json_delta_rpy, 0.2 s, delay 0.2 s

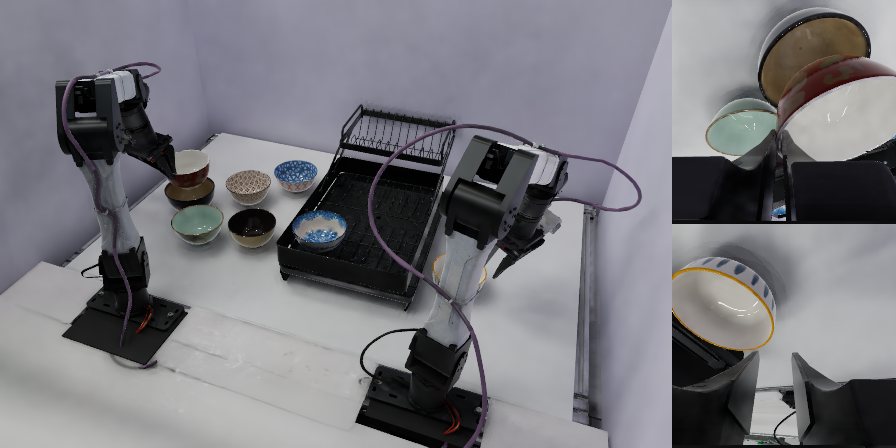R 290 -363 101, 10 15 -98, -49 -86 -18, 30. L 307 412 139, 22 -4 -98, 96 -16 22, 5. Camera -584 -359 820, 75 29 -60, 36 -93 0

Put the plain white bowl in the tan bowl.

{"right": {"position": {"x": -3.8, "y": 3.7, "z": -13.5}, "rotation": {"roll": 0.2, "pitch": 1.1, "yaw": 0.4}, "grip": 0.35}, "left": {"position": {"x": -3.7, "y": -1.2, "z": -13.3}, "rotation": {"roll": -0.5, "pitch": 0.9, "yaw": 0.1}, "grip": 0.00}}
